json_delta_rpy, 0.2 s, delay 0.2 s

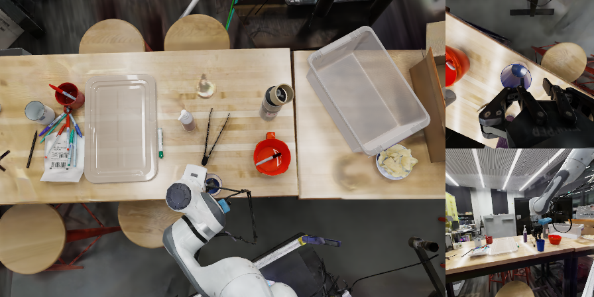R 413 -26 128, -1 -11 -99, 1 99 -11, 46. Camera 349 -83 1401, 12 -7 -99, -50 -86 0

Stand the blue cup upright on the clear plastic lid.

{"arm": {"position": {"x": 0.3, "y": -0.1, "z": 0.3}}}
